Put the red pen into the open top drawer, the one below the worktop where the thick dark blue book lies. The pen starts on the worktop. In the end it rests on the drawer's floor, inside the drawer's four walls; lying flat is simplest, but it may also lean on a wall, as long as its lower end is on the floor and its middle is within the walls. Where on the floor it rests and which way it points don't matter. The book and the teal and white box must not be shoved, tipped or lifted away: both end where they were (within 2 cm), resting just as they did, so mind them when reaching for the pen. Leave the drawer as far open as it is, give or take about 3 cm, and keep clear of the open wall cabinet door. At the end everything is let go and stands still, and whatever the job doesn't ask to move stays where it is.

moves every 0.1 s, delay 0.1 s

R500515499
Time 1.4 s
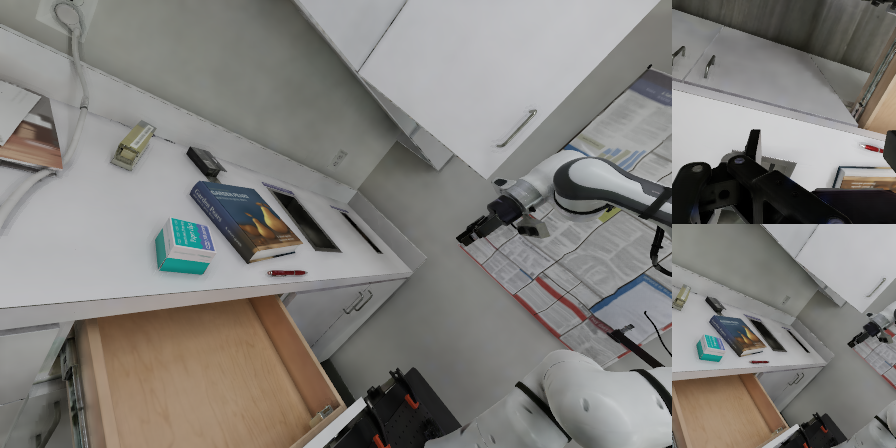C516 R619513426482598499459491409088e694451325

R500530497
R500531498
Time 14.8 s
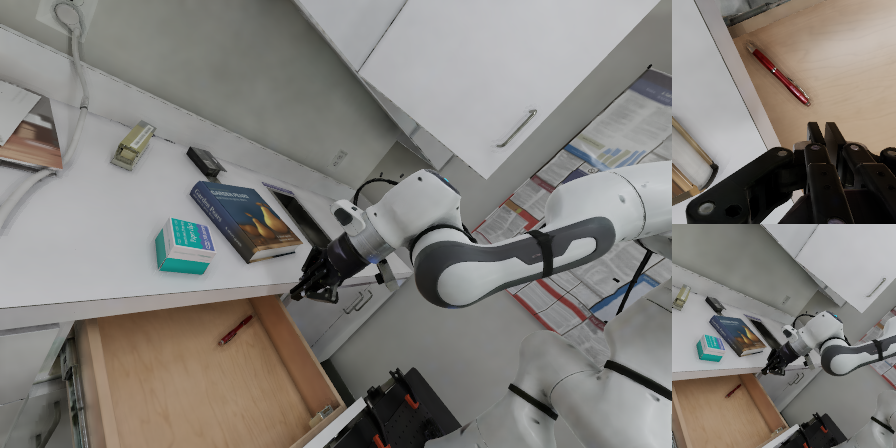C516 R535579367482598511539517410012e638446346

R503514491505527511500
R502516493505527511506
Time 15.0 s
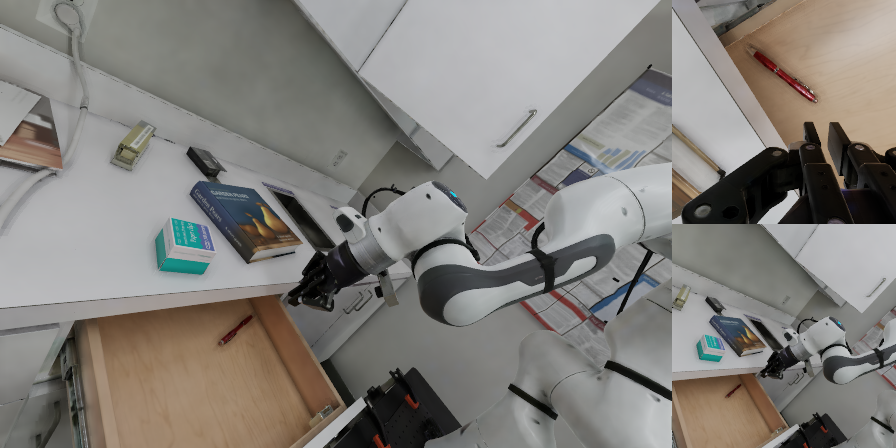C516 R535580365479596516526521406016e638446346

R501518494505527511500
R499521495505527511507
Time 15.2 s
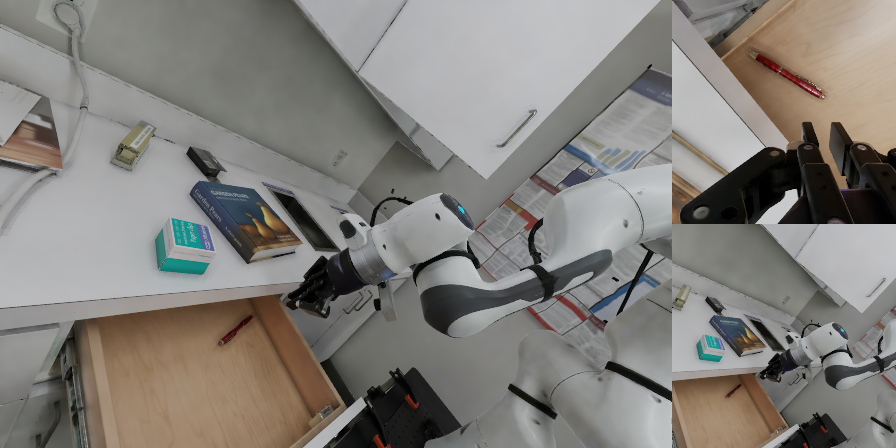C516 R536581364476595522512525404019e638446345

R498522496505527510500
R495522497505527510506
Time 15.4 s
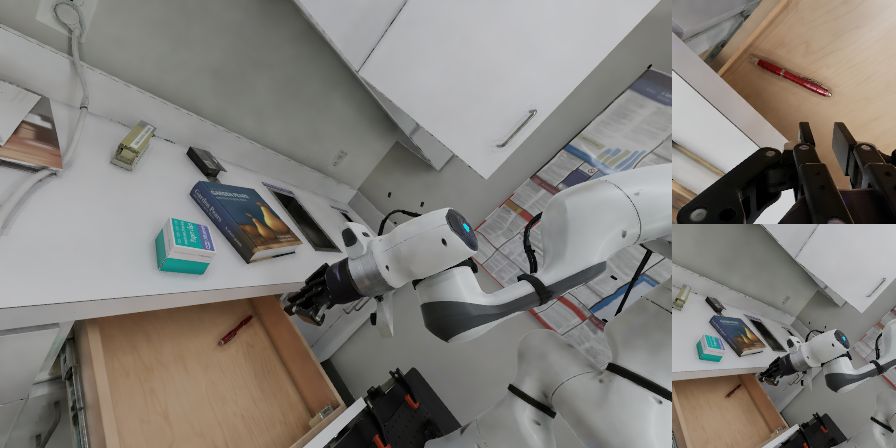C516 R536583363473593527498528404023e637446345

R493521500506527510500
R492521504507527510506
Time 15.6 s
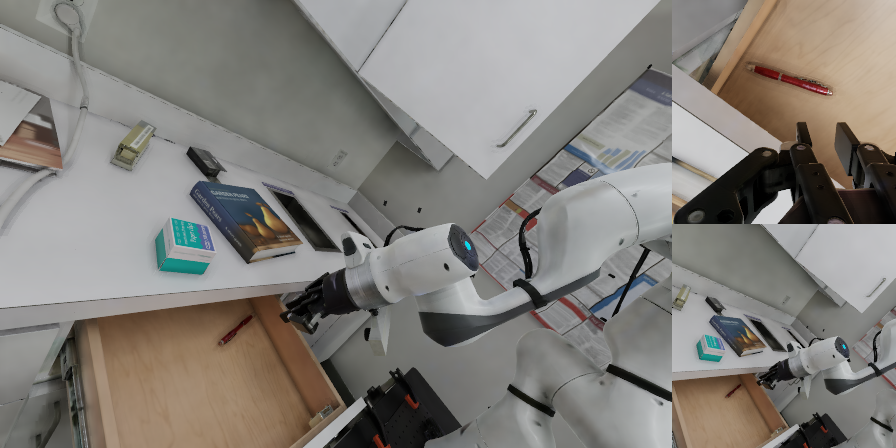C516 R536586361472591531484528405026e634447344

R492521505508527510500
R492520507508527510507
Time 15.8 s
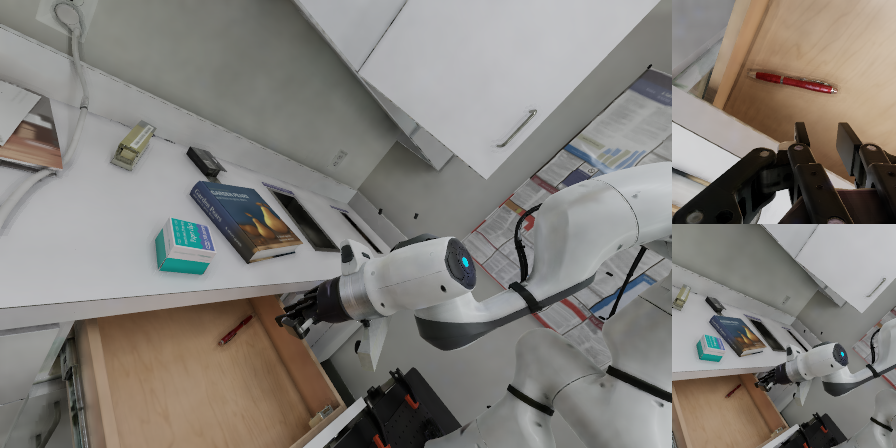C516 R536588361472589537470528409030e632448342

R492520507509527510500
R492520507509526510506
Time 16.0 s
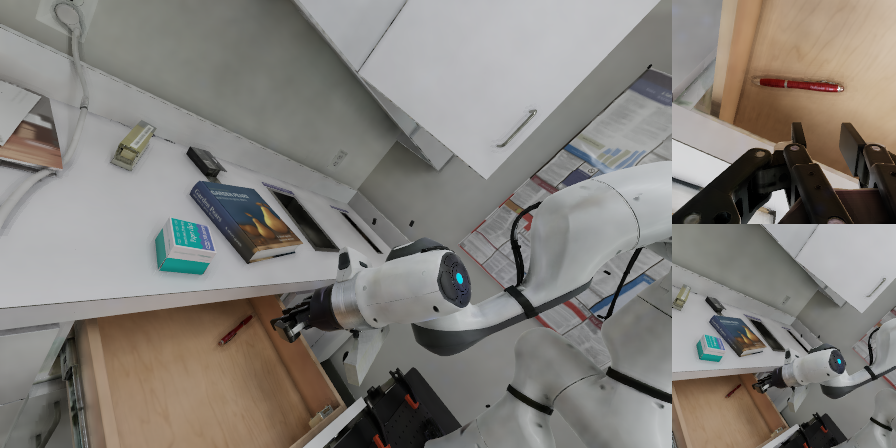C516 R536591361474587542456528415033e629449340

R492520507509526511500
R492520508510526511506
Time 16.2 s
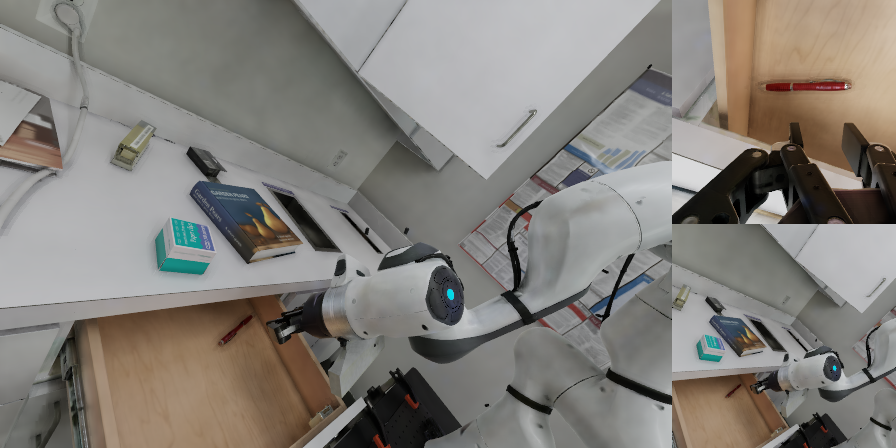C516 R535593361476584548444528422037e626451338

R492520508510526511500
R492521507509526511507
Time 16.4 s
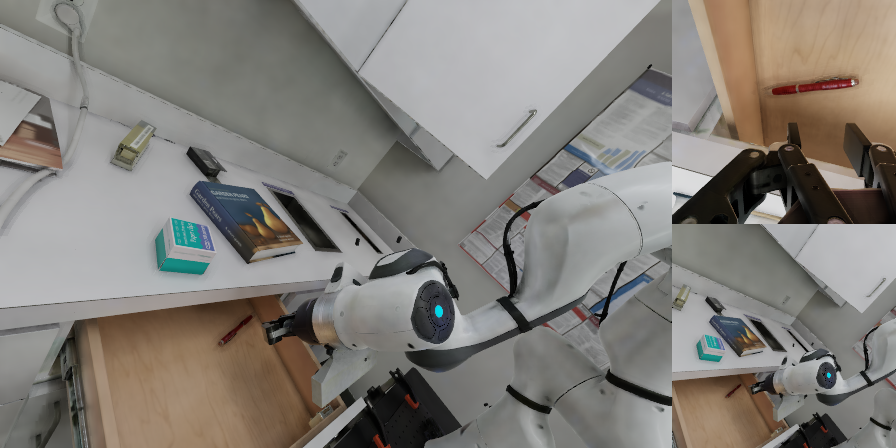C516 R535595361478581554432527431040e623453335

R493522506509526510500
R494522506508527510506
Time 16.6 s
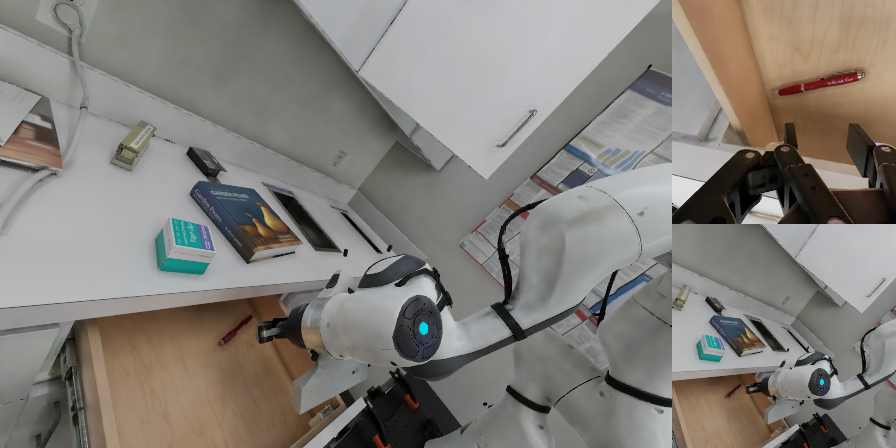C516 R534597362481578559423525441044e619455333

R494522506508527510500
R495522506508527510506
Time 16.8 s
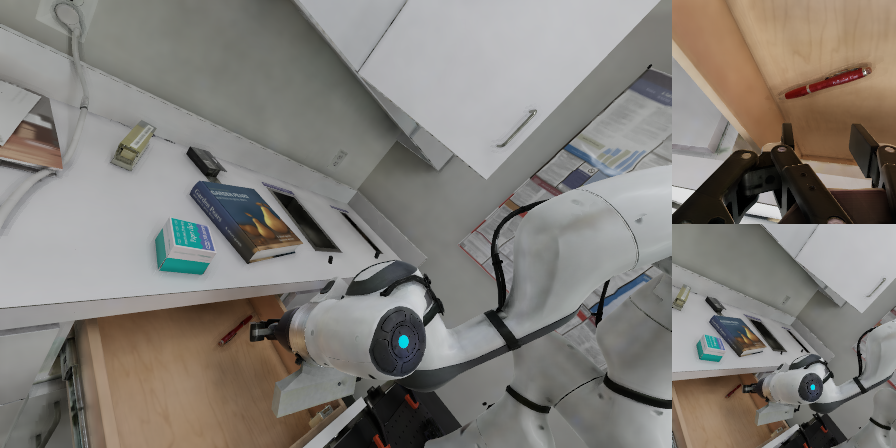C516 R534599362485576563415522453047e616458330

R495523506509527510500
R496523506509527510507
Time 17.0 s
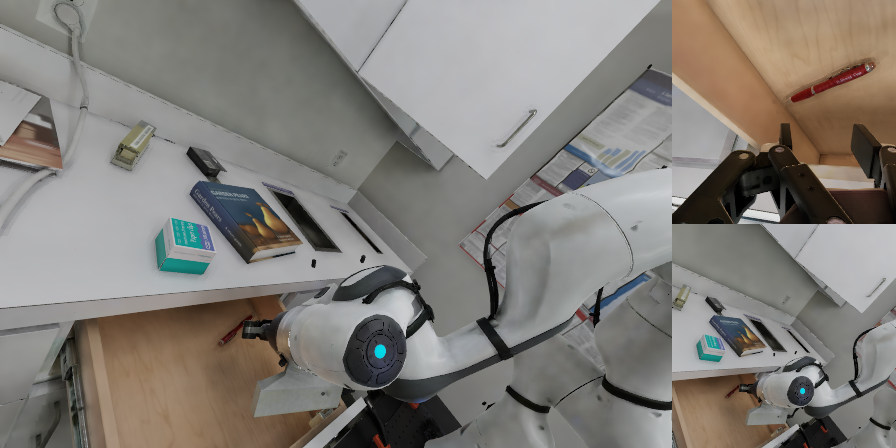C516 R533601363490574567408519465051e613461328

R496523506509527510500
R496523506508527510506
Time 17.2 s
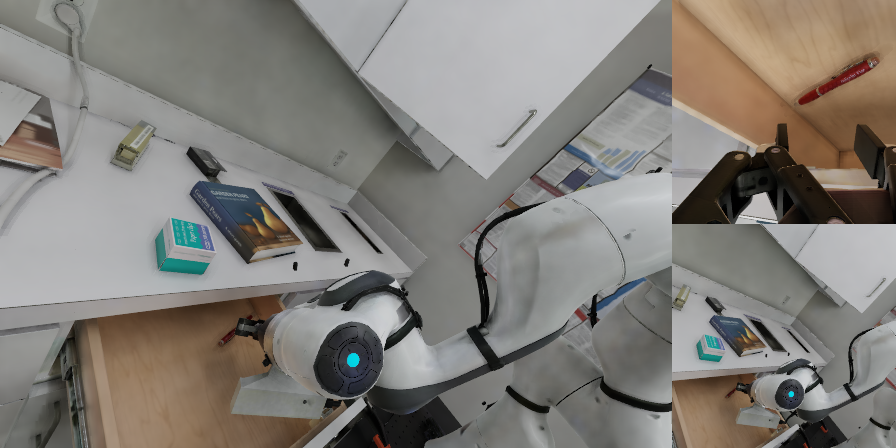C516 R533604364495571570403514479054e609464325

R497523507508526510500
R497524509508525509505
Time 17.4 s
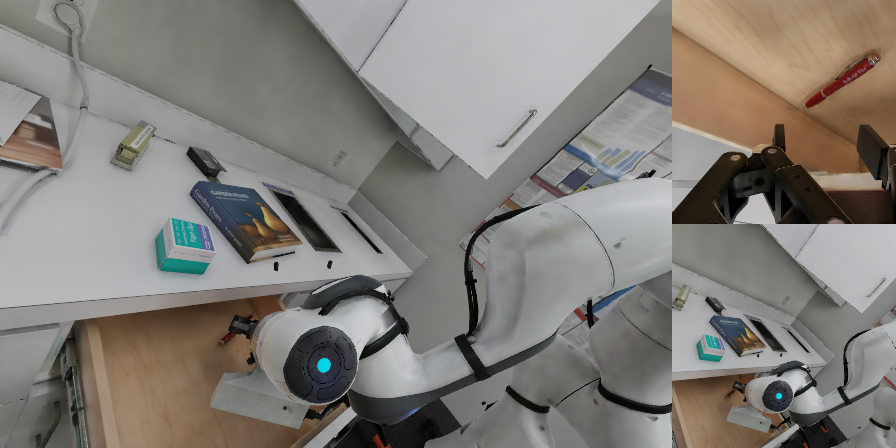C516 R532606364501569572401509492058e606468323

R497525510508523508500
R498522508506517505500
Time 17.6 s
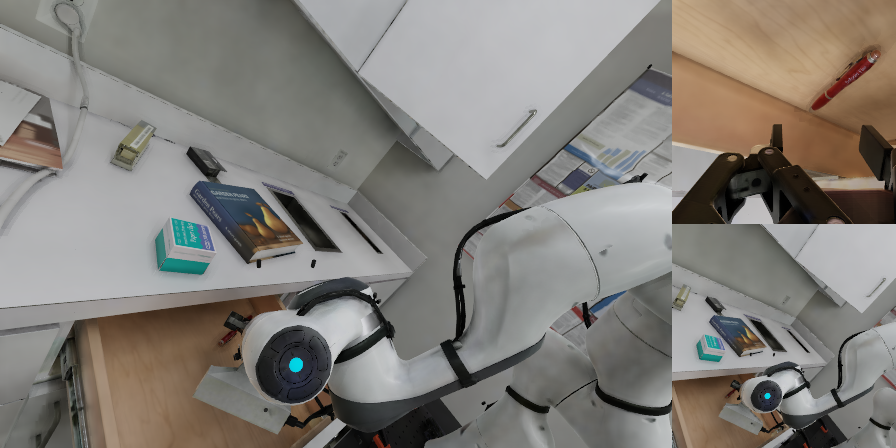C516 R532608365506567574400504504060e603471322

R498520510505511503500
R499518511504507501500
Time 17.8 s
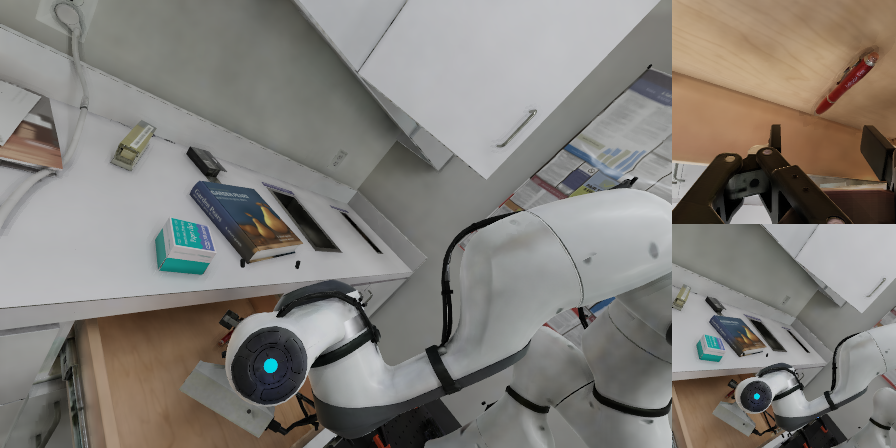C516 R531611366509566574401501512061e601474321

R501516512503505500500
R502515512502504500500
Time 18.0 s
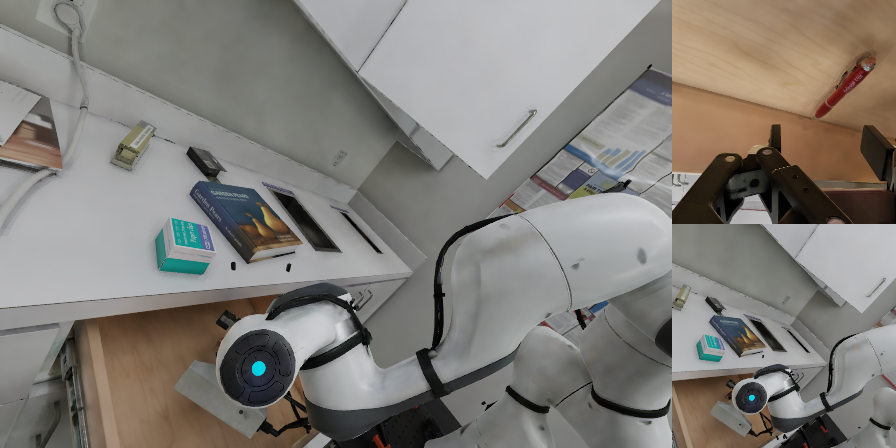C516 R530612367510565575401500513061e599476320

R502514511502503499500
R502514511501503499500
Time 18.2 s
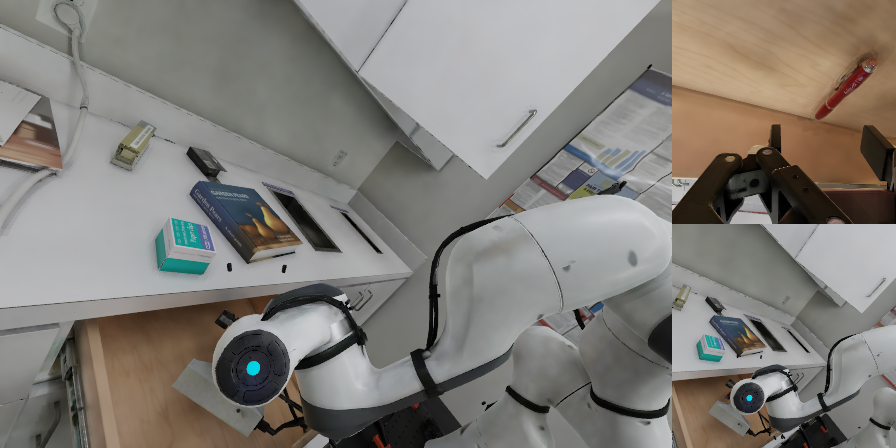C516 R530613368511565575401500514061e599478320

R501515511
R501514509
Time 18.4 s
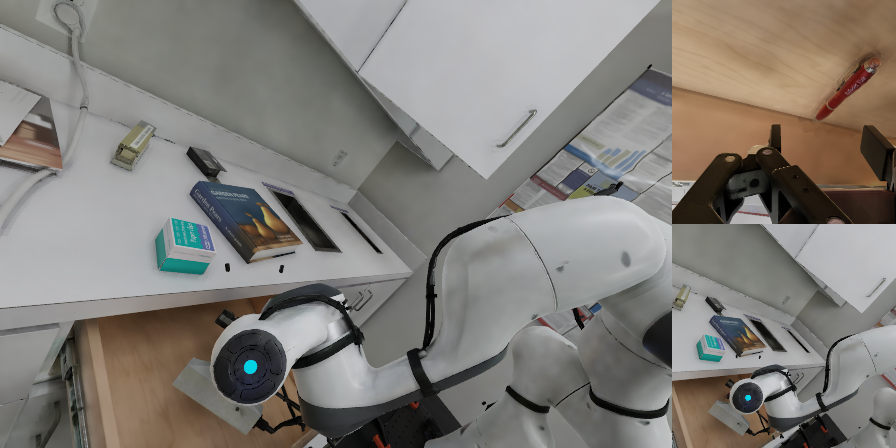C516 R530614369511565576401500515061e598478320

R501513507
R501511504
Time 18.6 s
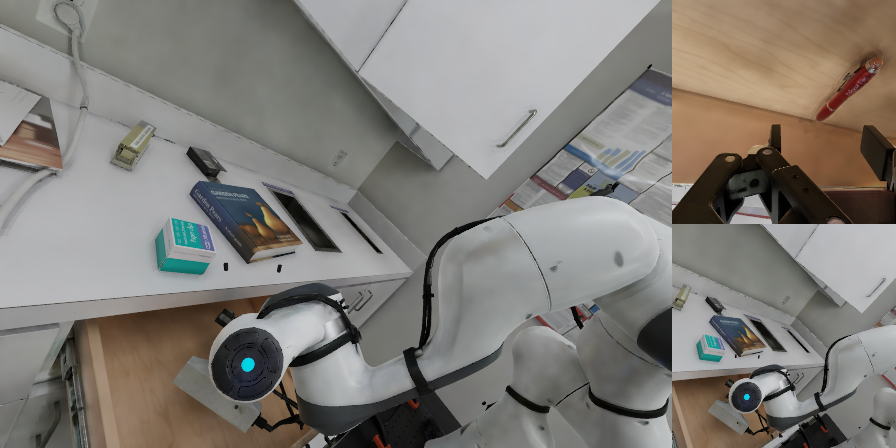C516 R530615370512564576401500515061e597479321

R502510503
R502510503
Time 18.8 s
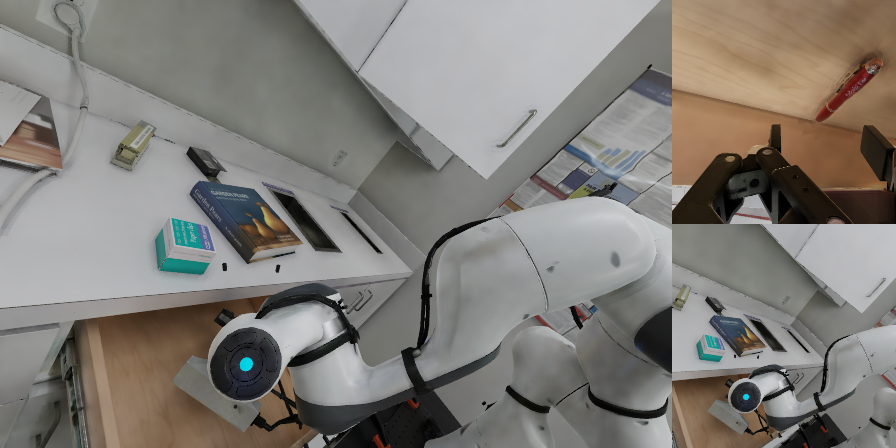C516 R530615370512564576401500515061e597479321

R502509503
R502507501
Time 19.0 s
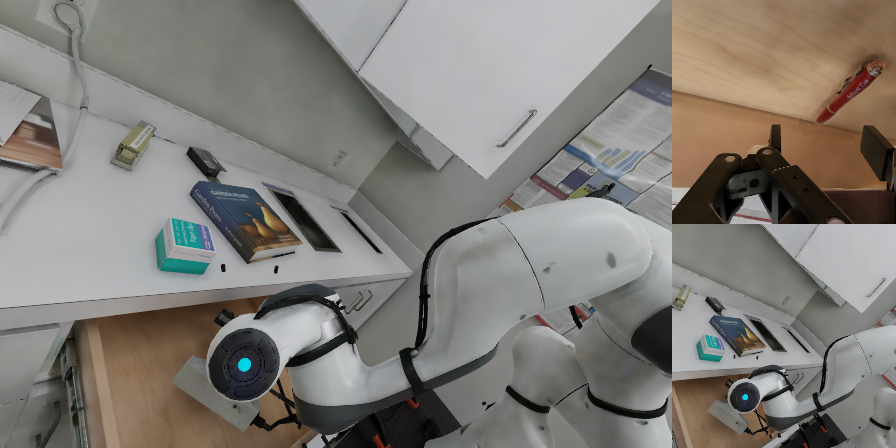C516 R530616371512564576401501516061e597480321

R501504499
R500501498
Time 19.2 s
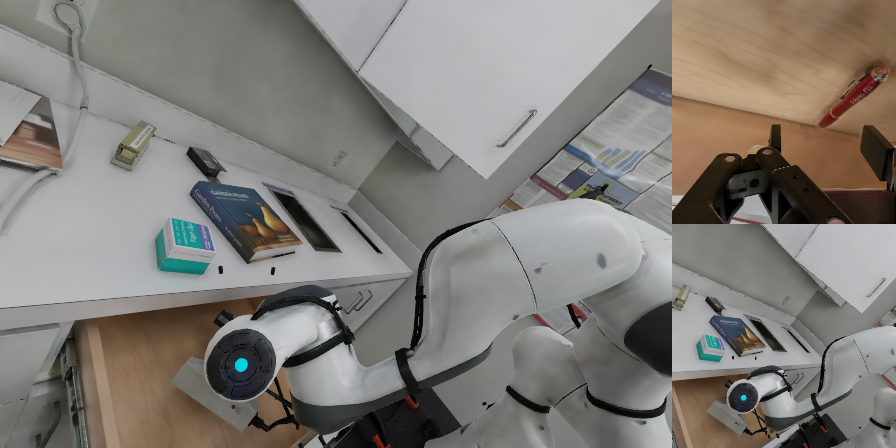C516 R531617372513564576401501517061e596481321

hold
R500498499
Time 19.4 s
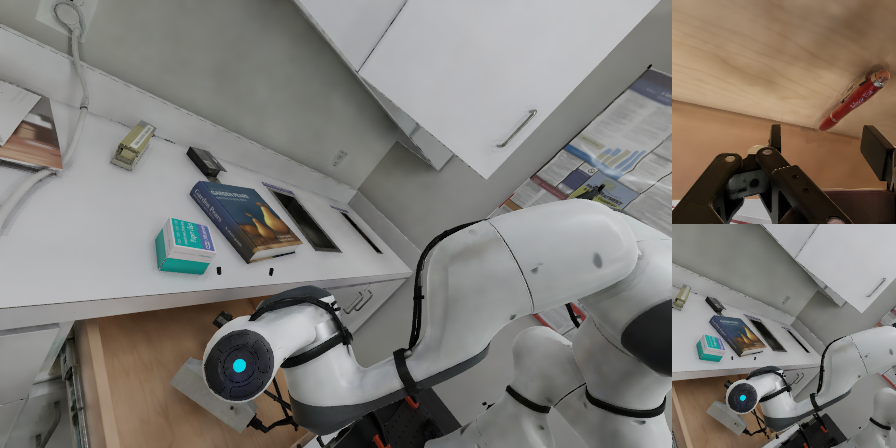C516 R530618371513564575401501517061e596481322

R501498500
R501498501
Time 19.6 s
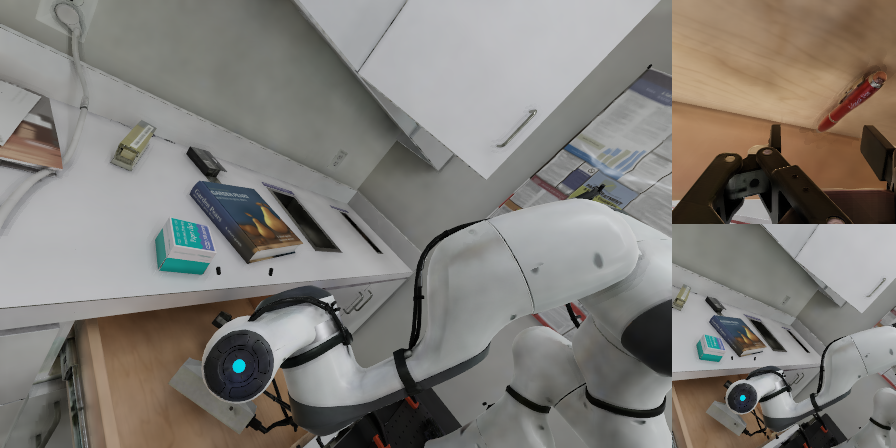C516 R530618371513564575401501517061e596481322

R501498501
R501498501
R501498501
R501498501
R501498501
R501498501
R501498500
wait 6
R500501502
R500503504
R500505507
R500506509
R499508510
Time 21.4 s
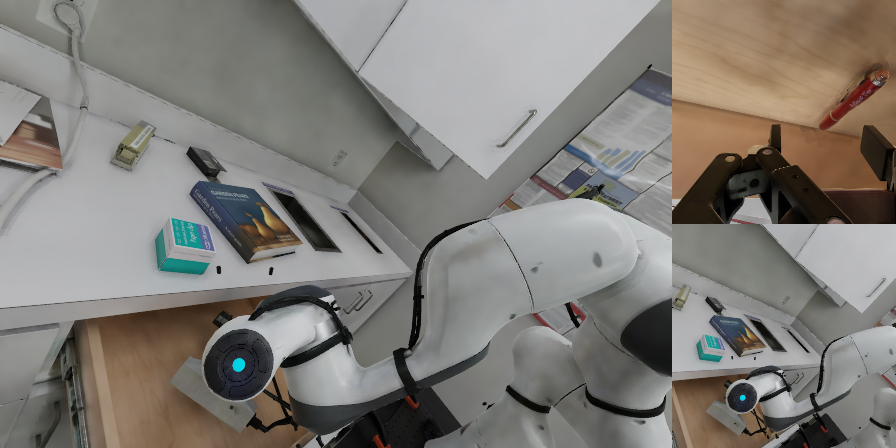C516 R531618372514564575401501517061e596481322

R499510511
R498512511
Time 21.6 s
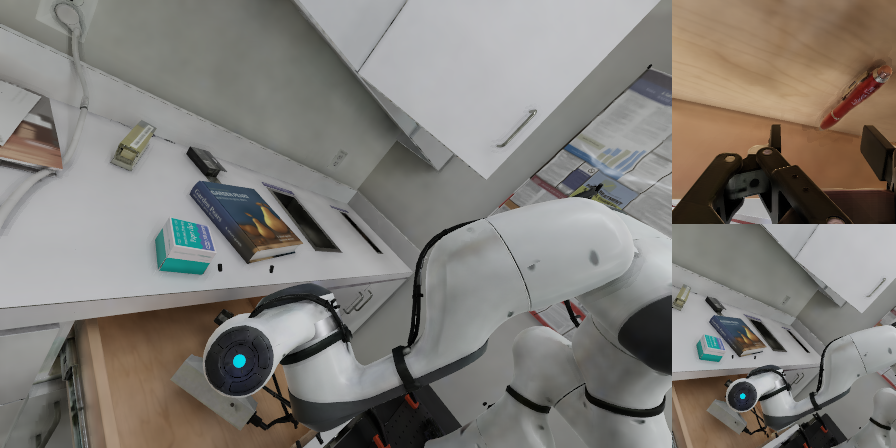C516 R531618373514564575402501518061e595481322

R497513510
R496514511
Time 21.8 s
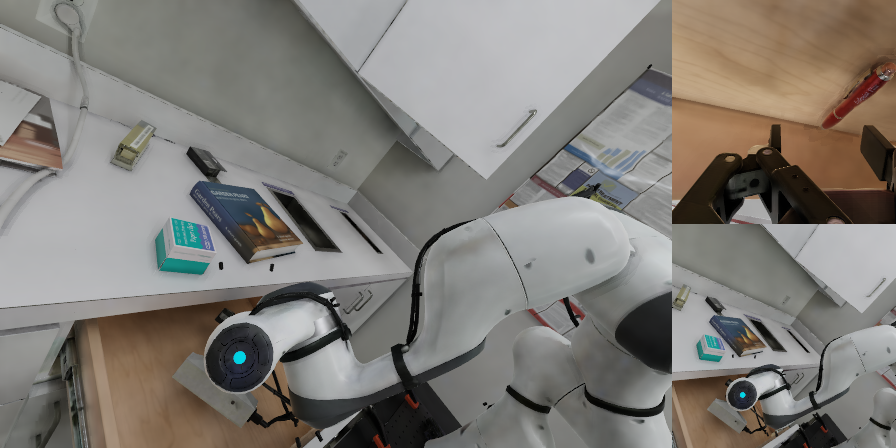C516 R531618374515564575402501519061e595481323

R495515511
R493516511500497501500
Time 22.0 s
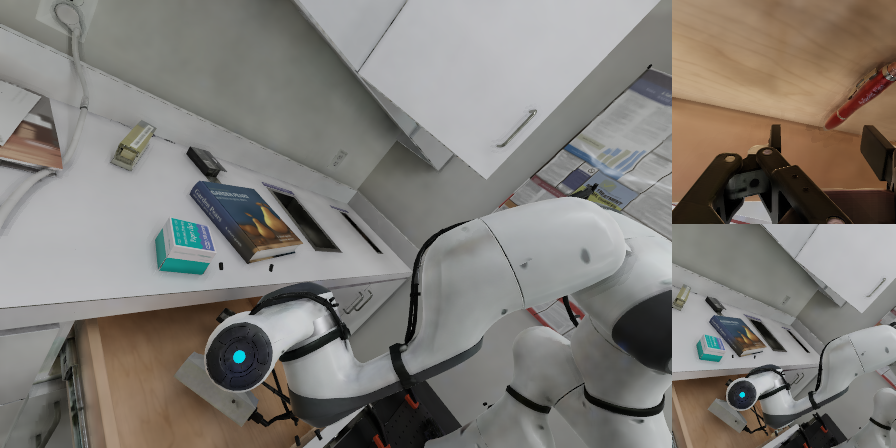C516 R532619375515564575402501519061e595482323

R492517512500497501500
R492517512500497501500
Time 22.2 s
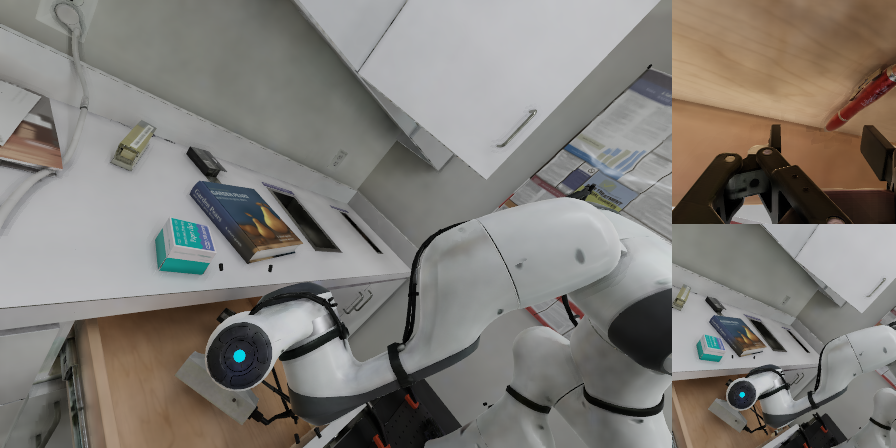C516 R532619376515564576402501519061e594482323

R491517512
R491517512
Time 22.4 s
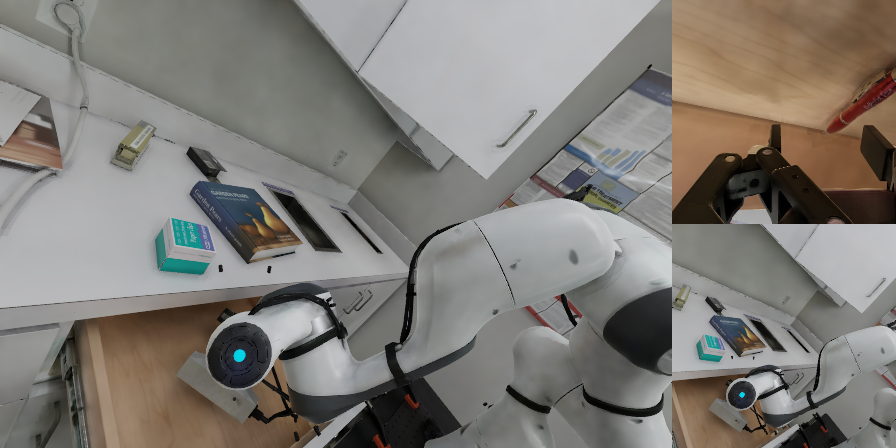C516 R532620377515564576402502519061e594483323

R490516511499498502500
R490514508499498502500e494513495
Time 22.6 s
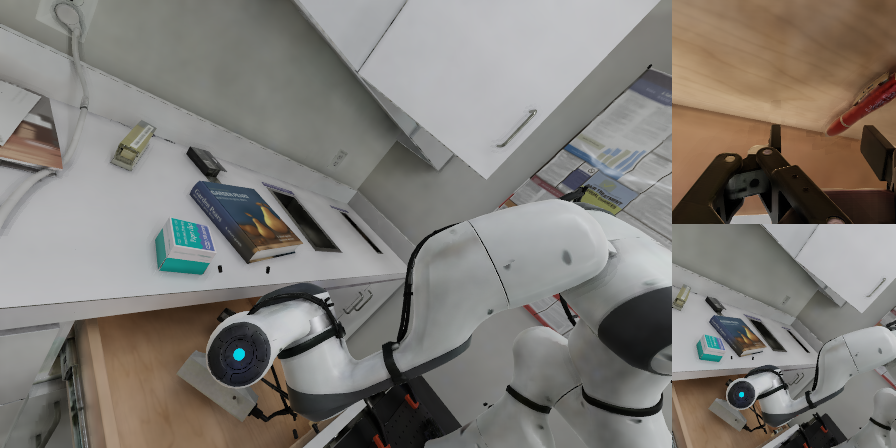C516 R532621378515564576402502519061e594484324

R491512506500498502500e495512494
R492510504
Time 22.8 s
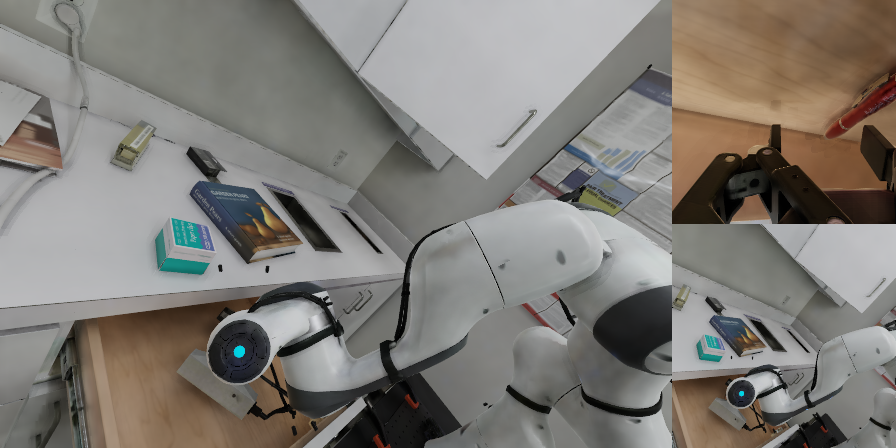C516 R532622379515564575402501519061e593484324

R492510502
R492509500
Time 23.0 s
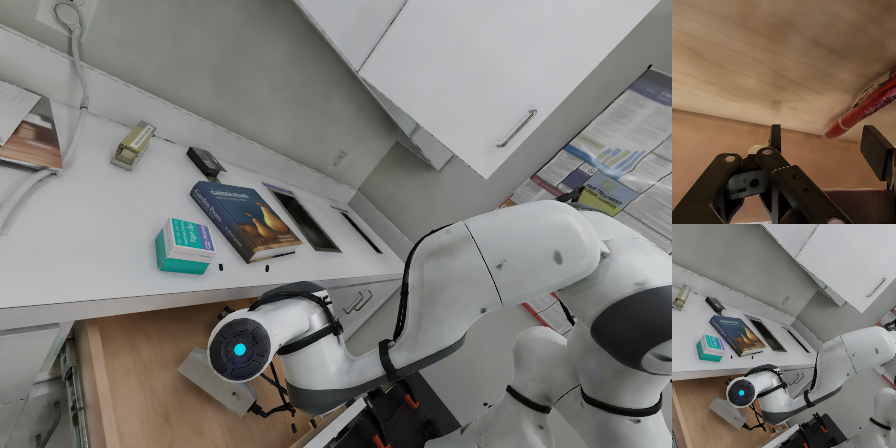C516 R531622380515564575402501519061e593485324

R494508501
R496506500
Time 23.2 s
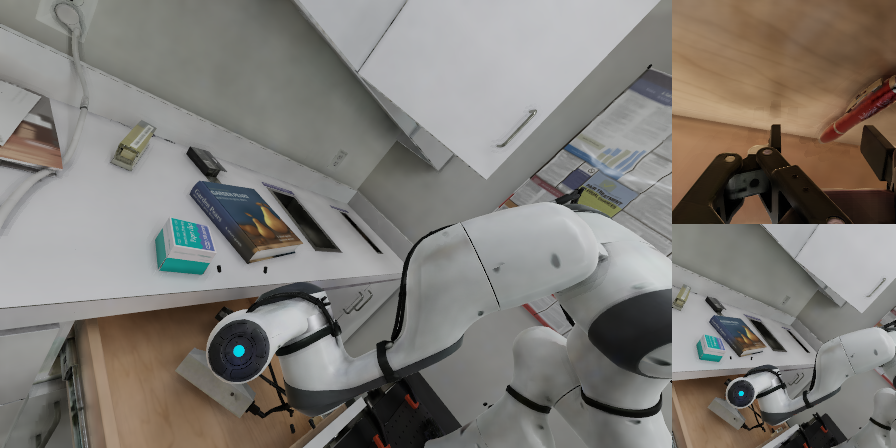C516 R530623380513564575402500517061e593486323

R498504500
hold
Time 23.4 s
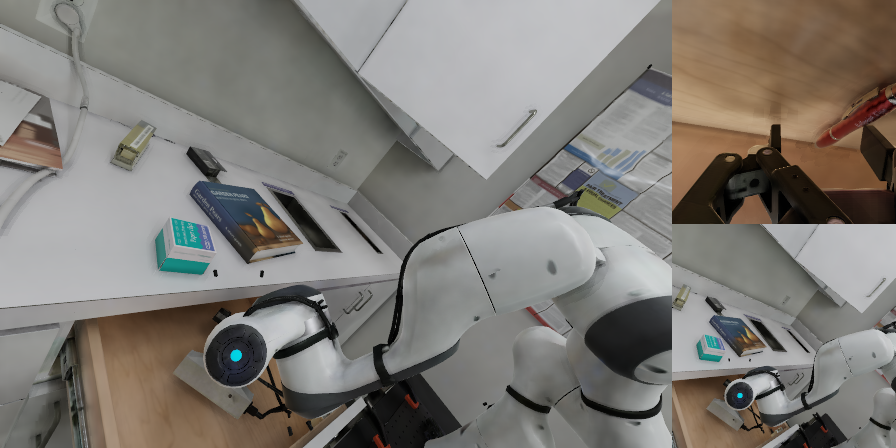C516 R530625380513564576401500516061e592487322

hold
R501498500
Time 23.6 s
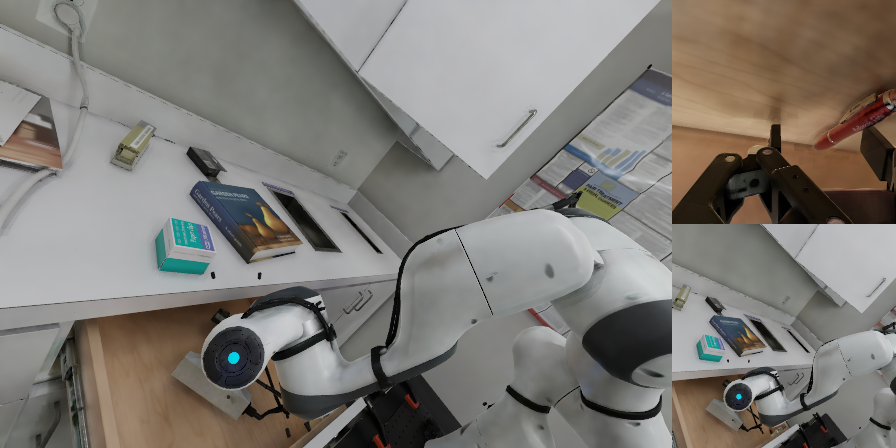C516 R529625380512564576401500516061e592487322

R502498500
R502499499
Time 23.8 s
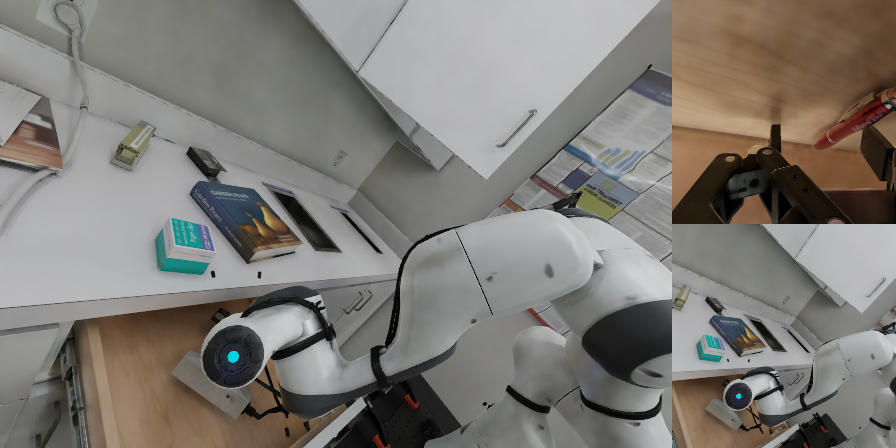C516 R529625380513564576401500517061e592487322

R502499499
R502499499
R502499499
R502499499
R502499499
R502499499
R502499499
R502499499
R502499499
R502499499
R501499499
R501498499
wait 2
